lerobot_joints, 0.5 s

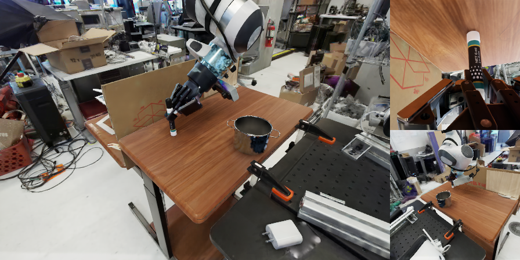R joints 7 34 1 -116 82 138 -137, 602 202 68, 20 70 -68, -96 27 1, 16. Camera 199 449 347, 63 -52 -58, -65 -76 -2
{"j1.pos": 6.8, "j2.pos": 34.5, "j3.pos": 1.2, "j4.pos": -115.7, "j5.pos": 82.2, "j6.pos": 138.1, "j7.pos": -137.2, "grip.pos": 18}

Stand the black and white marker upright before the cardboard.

{"j1.pos": 6.4, "j2.pos": 35.9, "j3.pos": 2.0, "j4.pos": -114.2, "j5.pos": 83.7, "j6.pos": 137.2, "j7.pos": -138.7, "grip.pos": 0}
